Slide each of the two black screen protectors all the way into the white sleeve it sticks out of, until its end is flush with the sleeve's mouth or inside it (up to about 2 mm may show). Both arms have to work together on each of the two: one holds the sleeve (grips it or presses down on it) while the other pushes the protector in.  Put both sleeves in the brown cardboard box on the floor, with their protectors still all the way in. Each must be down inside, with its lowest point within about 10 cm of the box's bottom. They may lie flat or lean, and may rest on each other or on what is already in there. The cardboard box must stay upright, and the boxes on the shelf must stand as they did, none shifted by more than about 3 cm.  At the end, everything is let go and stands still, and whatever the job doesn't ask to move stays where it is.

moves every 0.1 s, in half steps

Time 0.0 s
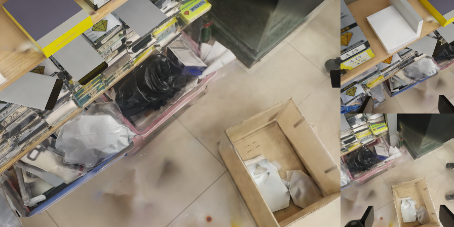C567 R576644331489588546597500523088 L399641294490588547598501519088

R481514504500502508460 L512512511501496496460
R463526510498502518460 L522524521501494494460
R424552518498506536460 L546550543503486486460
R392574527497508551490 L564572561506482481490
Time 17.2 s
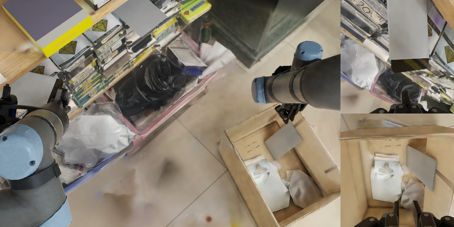C567 R601811376503595470590510542022 L437704340498580560522442578000

R398300480501516531522
R369316473502520539522
R339336469502524548508
R321352465502526554500
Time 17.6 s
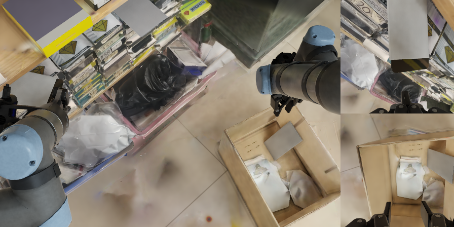C567 R586789373487595471591523535044 L437704340498580560522442578000

R310362462502528558500
R303368463501528560500
R299370462501528562500
R298370461501528562500
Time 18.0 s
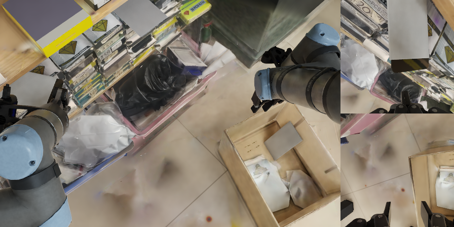C567 R563773369461589475586545525044 L437704340498580560522442578000

R298370461501530562500
R298370461503530562500
R300370460503530562500
R300370460503530562500
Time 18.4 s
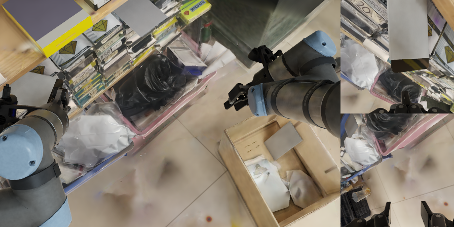C567 R539758365437576483574565515044 L437704340498580560522442578000

R302370458501528562500
R304370459501528562500
R311374458501526560500
R317380456500524557500
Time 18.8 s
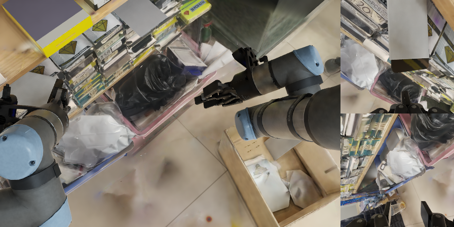C567 R515743361419558493557582507044 L437704340498580560522442578000

R326384455500524555500
R329388456501522553500
R327386456500524555500
R324384455500524557500
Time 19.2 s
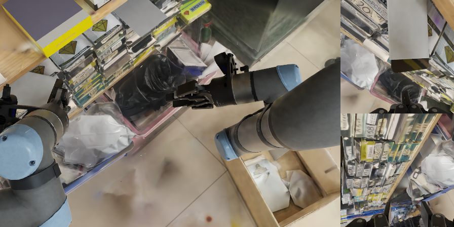C567 R494730357408538502539592503044 L437704340498580560522442578000

R316382460502526558500
R310380460501526560500
R300390468500524555500
R293398475499522551500
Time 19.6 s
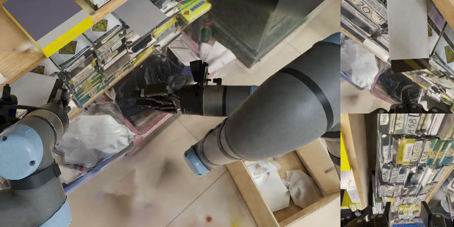C567 R471717353402517513517599501044 L437704340498580560522442578000

R293418489499516541500
R298436498499514533500
R329456505499508522500
R357472509499506514500
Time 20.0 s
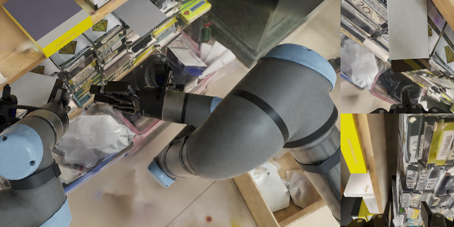C567 R448708353402502519502600500044 L437704340498580560522442578000

R402484507500502508500
R439492505
R467496503
R484498500
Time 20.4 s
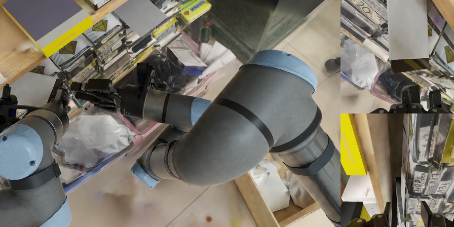C567 R439707353402500520500600500044 L437704340498580560522442578000

R492500500
R496500499
hold
hold
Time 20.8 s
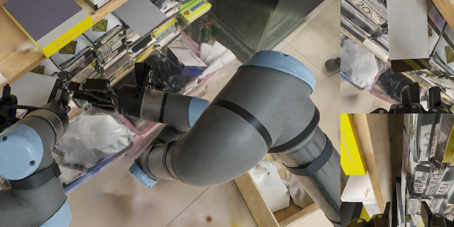C567 R438707353402500520500600500044 L437704340498580560522442578000

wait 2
R481500504 L497504503
R459498507 L496508507
R436498512 L493518513
R417498516 L492526517
R412500517 L491530521
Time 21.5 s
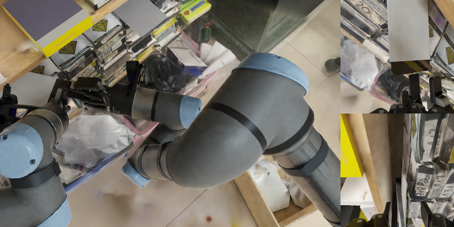C567 R431707355402500520500600500044 L436706341497580560522442578000

R414500518 L489532522
R436500512500500500460 L492528519
R457500509500500500460 L492524517
R476500505500500500460 L495516511
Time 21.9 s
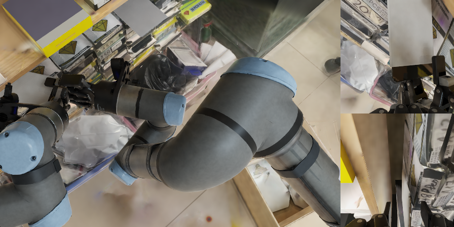C567 R423707356402500520500600500037 L435709344497580560522442578000

R487500503 L496510507
R493500503500500500471 L497506505
R496500501500500500486 L499504504
R498500500500500500495
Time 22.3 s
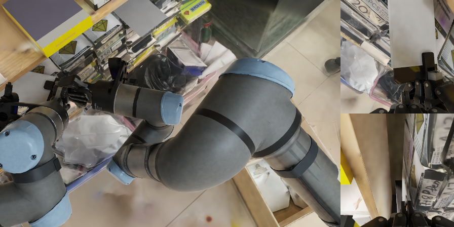C567 R422707357402500520500600500005 L435710344497580560522442578000

R500500500500500500495
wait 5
L489500502
L478500505
L468500507
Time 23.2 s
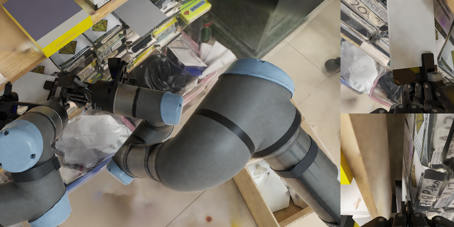C567 R422707357402500520500600500005 L434710345498580560523442578000

L457500509
L459500509
L461500508
L468500507
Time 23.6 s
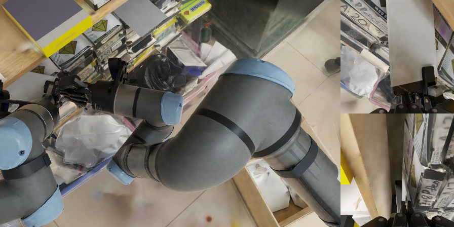C567 R422707357402500520500600500005 L429710346498580560523442578000

L472500506
L479500504
L485500503
L491500502
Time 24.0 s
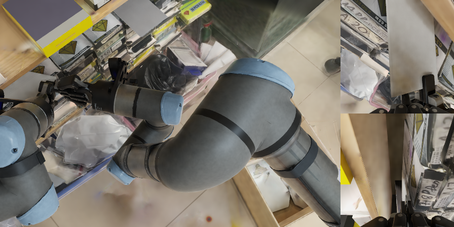C567 R422707357402500520500600500005 L427710347498580560523442578000

L496502501
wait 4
L505484489
L515470479
R519492496 L521440449498500500540
R539484492 L529414423500500500540
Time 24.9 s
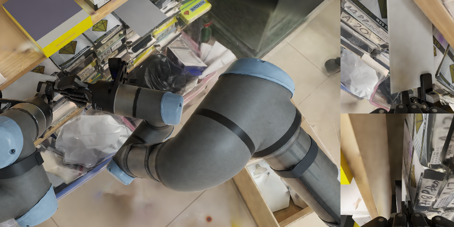C567 R422707357402500520500600500005 L427707344497580560522442578000

R582480483 L520410392498500500540
R618476475 L504410372500500500540
R648480469 L492428379500500500540
R667484465 L486444395500500500540
